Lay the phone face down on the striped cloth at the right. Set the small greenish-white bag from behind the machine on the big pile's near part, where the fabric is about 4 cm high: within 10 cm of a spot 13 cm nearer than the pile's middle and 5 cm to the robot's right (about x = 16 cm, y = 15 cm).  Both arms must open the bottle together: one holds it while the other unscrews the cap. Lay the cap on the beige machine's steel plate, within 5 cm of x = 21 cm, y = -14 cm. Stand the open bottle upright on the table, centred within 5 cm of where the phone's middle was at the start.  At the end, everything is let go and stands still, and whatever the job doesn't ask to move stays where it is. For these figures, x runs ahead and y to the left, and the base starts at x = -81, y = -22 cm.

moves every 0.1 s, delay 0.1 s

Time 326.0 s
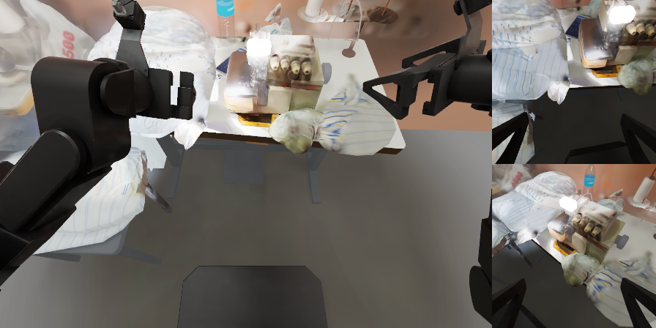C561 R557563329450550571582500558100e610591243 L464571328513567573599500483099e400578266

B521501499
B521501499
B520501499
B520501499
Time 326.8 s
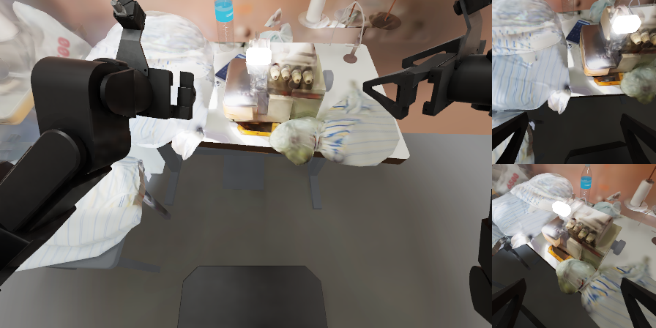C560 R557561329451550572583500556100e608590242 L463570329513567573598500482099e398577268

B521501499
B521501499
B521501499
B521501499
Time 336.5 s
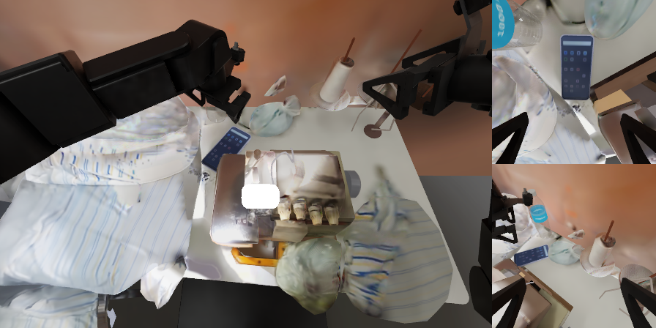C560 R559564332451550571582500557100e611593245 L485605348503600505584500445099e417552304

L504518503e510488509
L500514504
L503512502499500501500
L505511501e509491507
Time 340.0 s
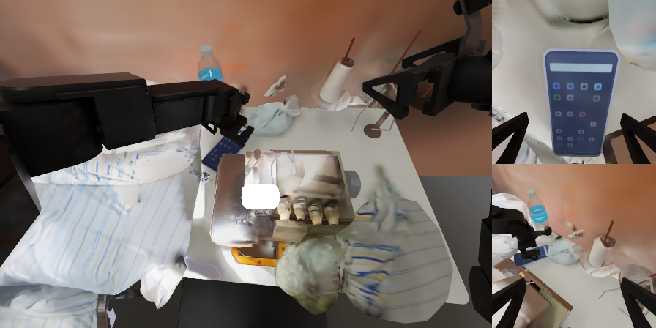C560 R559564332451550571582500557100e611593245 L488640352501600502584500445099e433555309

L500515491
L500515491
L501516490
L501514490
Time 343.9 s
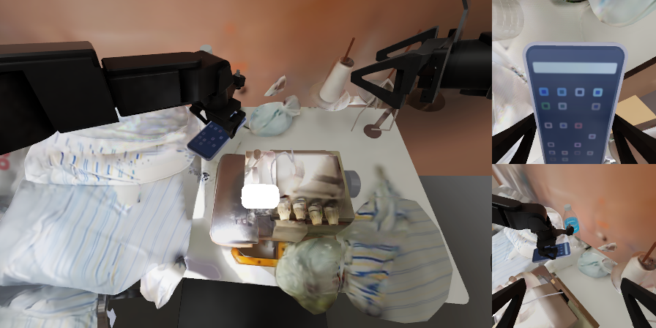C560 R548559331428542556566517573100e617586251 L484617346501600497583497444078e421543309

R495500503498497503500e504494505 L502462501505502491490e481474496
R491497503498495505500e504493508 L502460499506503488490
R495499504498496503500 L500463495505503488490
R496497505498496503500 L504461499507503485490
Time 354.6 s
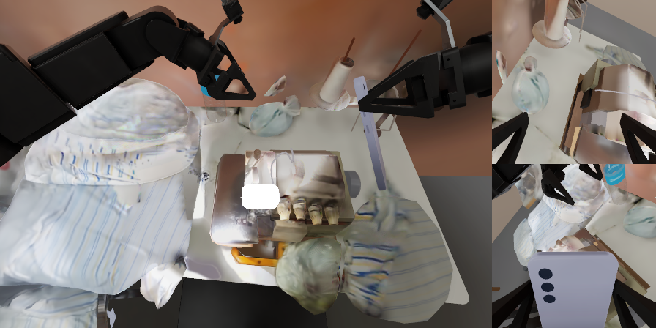C560 R546565314422562514552551568079e635561254 L503583346576565499523472407098e406550298

R526516478495504480490 L507529523503500519500
R524516477495503481490 L506530521503500519500
R525517477495504481490e515462489 L505531523503500519500
R526517477495504481490e513461490 L506531523502500519500
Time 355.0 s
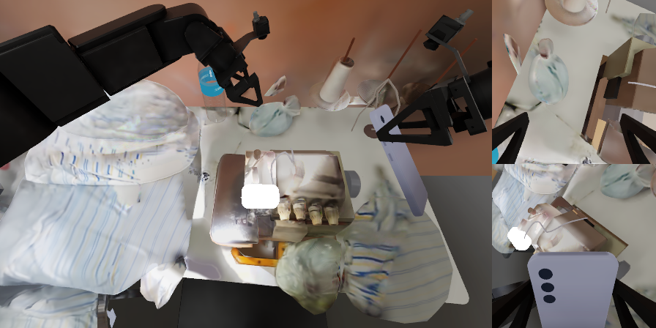C560 R557572306442580513569540559079e642549248 L506594354556583503528485405098e417547306

R517509484497501487490 L502520515501499512500
R514507488498501490490 L502521514501499511500
R519513485497503486490 L500528517503500515500
R516511485497503488490e505477497 L501524515502499513500
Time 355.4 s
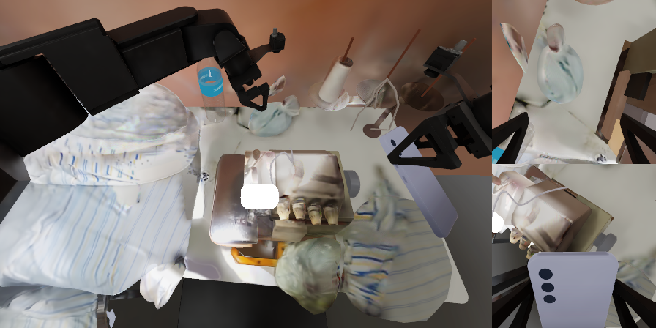C560 R565578301459591511579529554079e645540246 L508603360539592506529494405098e428546311

R513510484497502490490e504478498 L502525508500500508500
R517511485496502488490 L496531508501499506500e516512500
R519514484496503487490 L493541508500498506500e518516499
R510508488498501493490 L498531499497498502500
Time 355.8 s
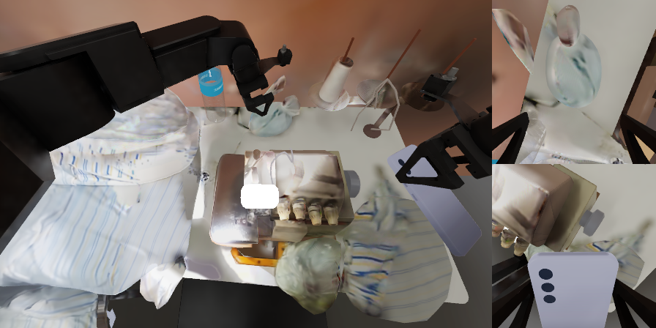C560 R571584296475596508586519548079e646535246 L510613365528595510529501404098e437547313

R512512485497501492490 L497517497497498502500
R518521480495503488490e501489501 L496505499
R517524477494503488490e501489503 L496504500
R514523479496501490490 L496503500
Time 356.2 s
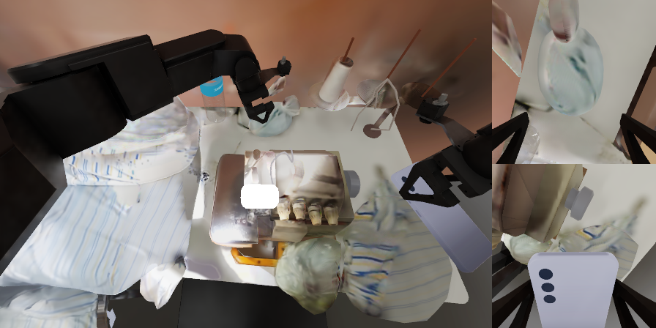C560 R576591290488599504589509544079e646534246 L510618364527596508530500404098e440550313

R511524484498502492490 L497503500
R511531478496502492490 L497503499
R506522481495501495490 L498502499
R501523485497500498490
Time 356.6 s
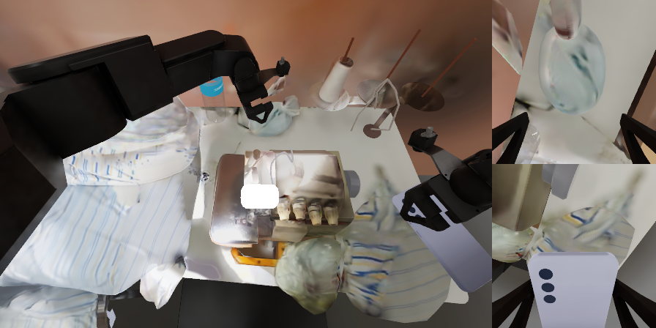C560 R581601285499600502591500541079e645535247 L509619364527596508530500405098e440550313

R500529489
R500538481496500499490e497512504
R503527486496501498490e498506504
R505525492
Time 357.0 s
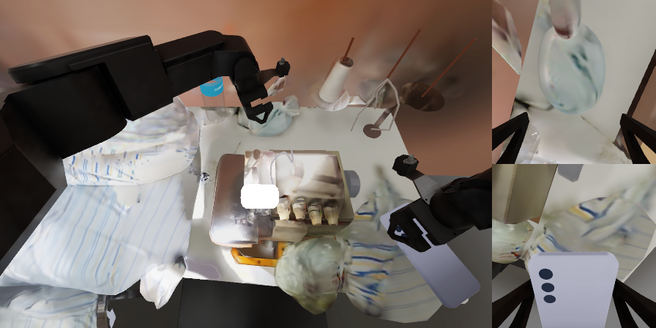C560 R579612279499600500591501542079e644540248 L509619364526596508530500405098e440550313

R504528497
R504536490
R504529487497501499490
R506522494
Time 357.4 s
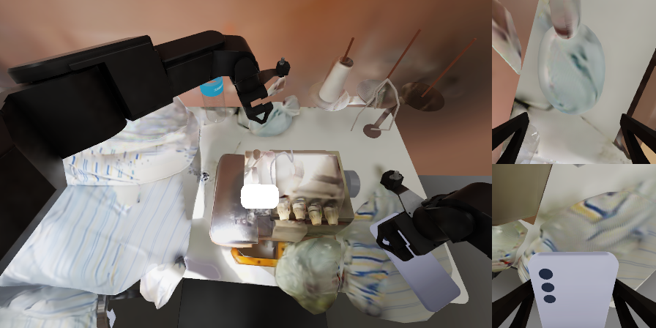C560 R579622277499600501591500542079e643545249 L509619364526596508530500405098e440550313

R507519498
R505520497
R505517497
R505514497
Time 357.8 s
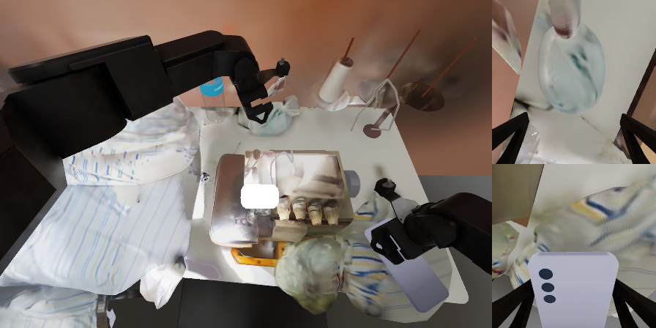C560 R579629277499600502591500541079e642548249 L509619364526596508530500405098e440550313

R506512497
R505511497
R505510497
R505509498
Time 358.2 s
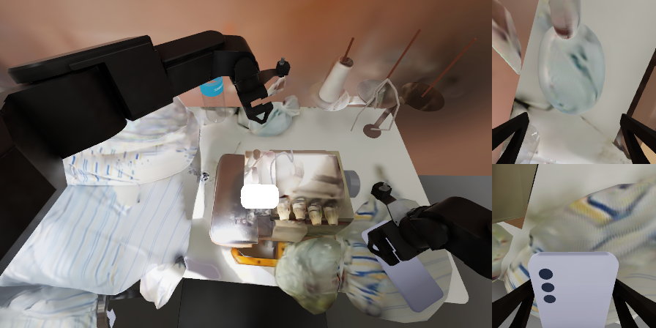C560 R579632277499600501591500541079e641550249 L509619364526596508530500405098e440550313

R504510497
R504507497
R504505497
R505503497
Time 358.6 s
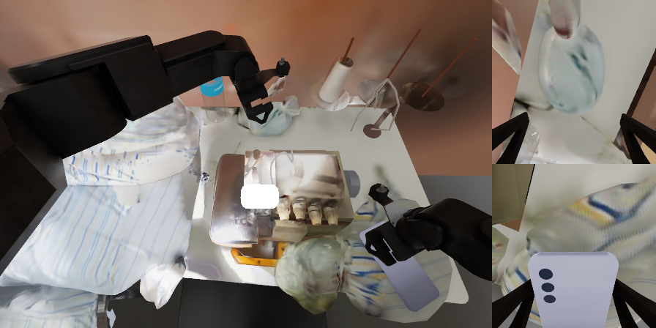C560 R579634277499600502591500541079e641551249 L509619364526596508530499405098e440550313

R505503497
R505503497
R505503497
R504503497
R504502498
R504502498
R503502498
R502502498
R502502498
R502501499
R501501499
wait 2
R501500500500500499522 L505512501500495500500
R501500500500500499522 L510525501500490500500
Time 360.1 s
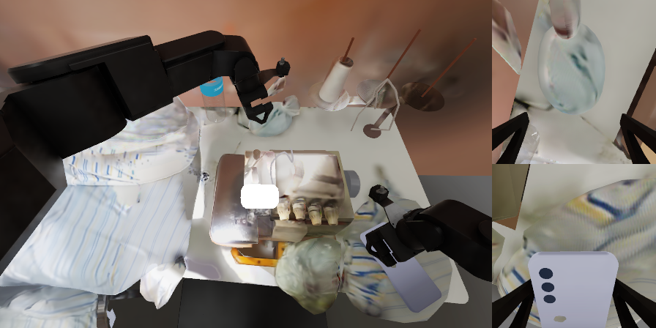C560 R580635276500600501591500541079e641551249 L509619365526596509532500405098e441550313

R500499500500500500520 L513538498499494500500
R496496500 L515543496
R495496500 L507532501500498501500
R495481501 L499519503500497502500
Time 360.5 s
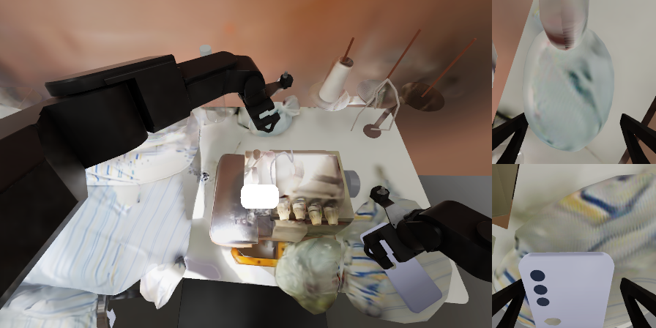C560 R581636276502600501591498541099e641551249 L515631365528596510538499407098e447555312

R496467501 L499512500
R495467504 L500509500
R496464513504500502500 L503506498
R496460515503501501500 L501505498
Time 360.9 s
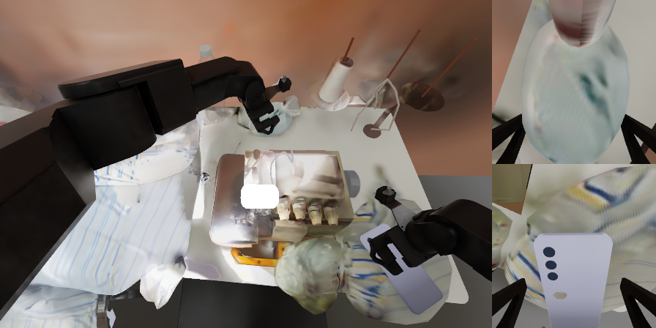C560 R580629273501600497591500542099e642547248 L514634366526596511540499408098e450556312

R496456517504500501500 L501504498
R493457519505500502500 L501504498
R493459520504500502500 L501504497
R493461522505500502500 L501503498
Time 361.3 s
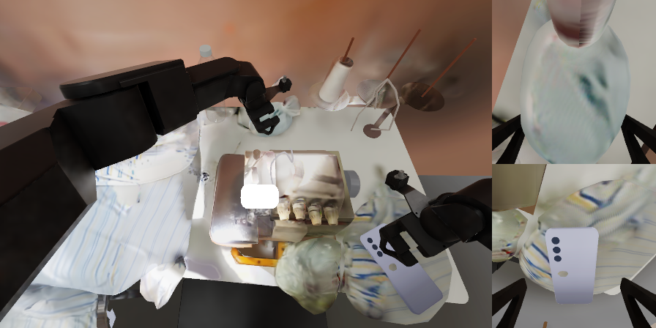C560 R580616276502600496591500541099e644542249 L514635366526596511540499408098e451556312

R495472518505500501500 L501502499
R495477514504500501500 L501500500
R496478513503500501500
R495477516504499502500
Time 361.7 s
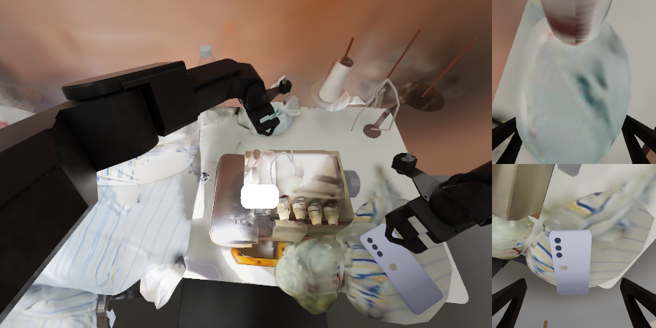C560 R579608280502600497591499541099e644540250 L514635366526596511540499408098e451556312

R495480514504499502500
R495482512503500501500e500489508
R495484511503500501500e500488509
R496486509503499501500
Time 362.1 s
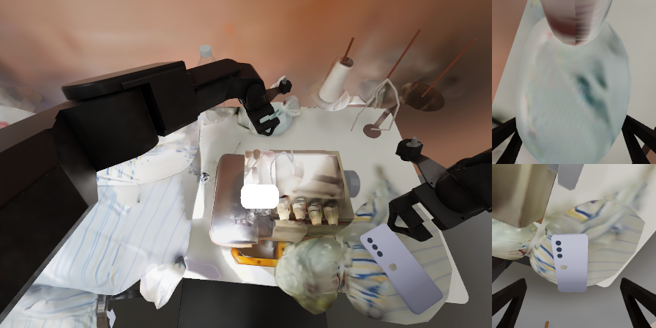C560 R578602284501600499592499540099e644537252 L514635366526596511540499408098e451556312

R496489504
R496488504
R496487506
R497490506503499501500e500490505
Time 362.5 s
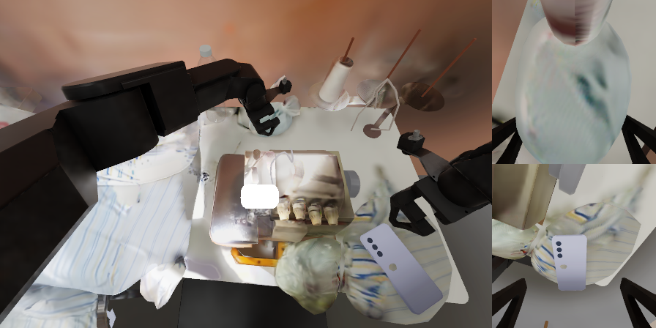C560 R578600284501600498591500541099e644536253 L514635366526596511540499408098e451556312

R497492505503499501500e500491505
R499493503
R499494501
R499495500
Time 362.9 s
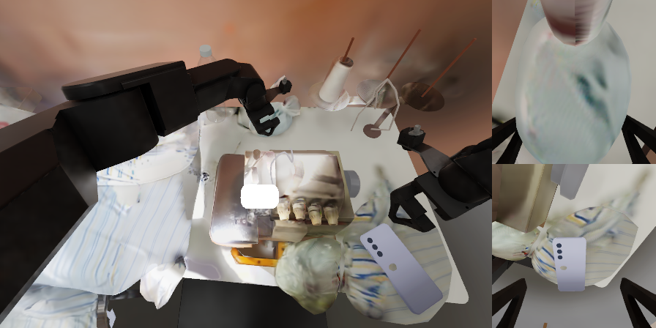C560 R577599286501600499591499541099e644534255 L514635366526596511540500408098e451556312

R499496502
R500497502
R500497502
R500498502
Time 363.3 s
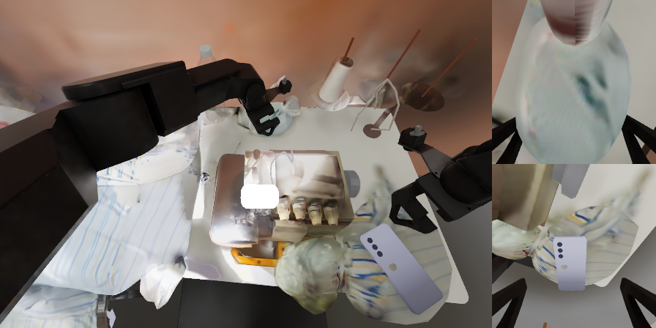C560 R577599285501600500591500542099e644534254 L514635366526596511540500408098e451556312

hold
hold
hold
L500500500500500500460
L500500500500500500460
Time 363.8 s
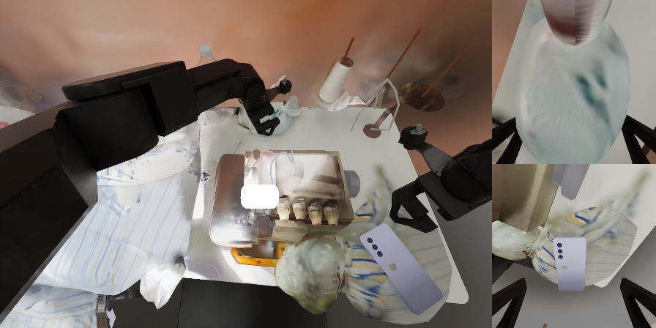C560 R577598285501600500591500542099e644533254 L514635366526596511540499408094e451556312

L500499500500500500460
L500499500500500500460
L500499500500500500460
hold
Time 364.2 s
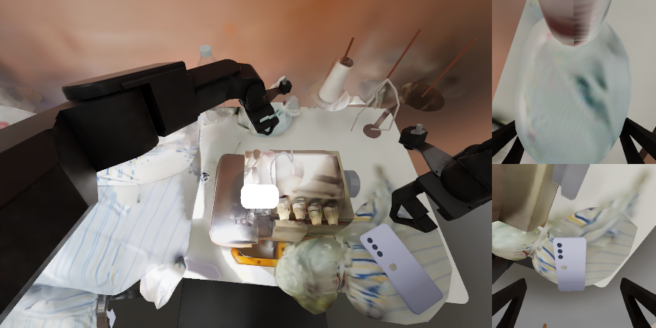C560 R577598286500600500591500542099e644533254 L514636365526596511540499408090e450556312

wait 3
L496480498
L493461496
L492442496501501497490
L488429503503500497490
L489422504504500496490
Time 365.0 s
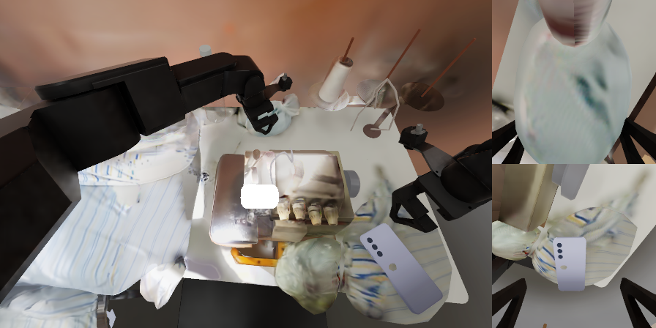C560 R577598286501600500591499541099e644533254 L511626361522597507540498408090e442554312

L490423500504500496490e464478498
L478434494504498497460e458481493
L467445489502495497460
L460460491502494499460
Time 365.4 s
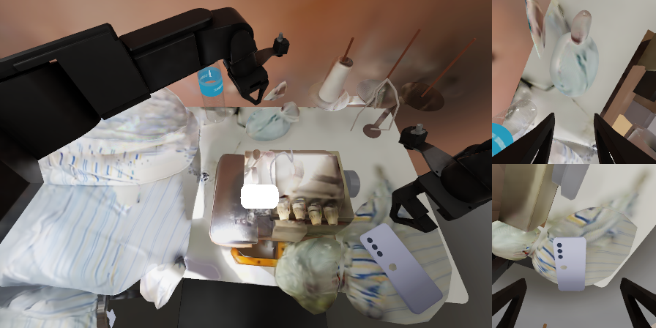C560 R577598286501600500591499541099e644533255 L504602358524597509543498410035e429548311

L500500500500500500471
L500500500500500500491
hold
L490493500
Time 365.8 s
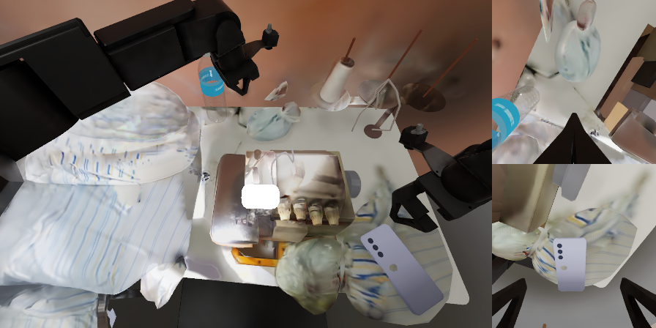C560 R577598285501600500591499541099e644533254 L500598357524597510545498411000e423546309

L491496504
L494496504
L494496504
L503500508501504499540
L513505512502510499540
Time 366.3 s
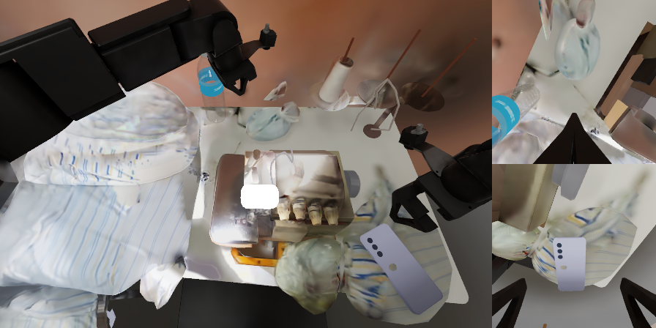C560 R577598286501600500591499541099e644533254 L499598356524597510544499410004e422546309

L515518515501509500540
L518525513502509500540e526497511
L512527509501506501540e522499508
L501524507500502503540
